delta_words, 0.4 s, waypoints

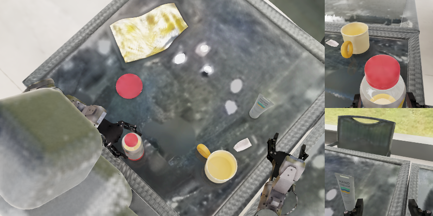R 347 1124 247, 39 29 87, 91 0 -41, 70. L -93 1218 264, 81 35 -47, -50 0 -87, 70. Camera 1322, 0 96 30, 100 0 0

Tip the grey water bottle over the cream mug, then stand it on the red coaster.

L right 5 down 1 near 1 tipaway 0 close 52
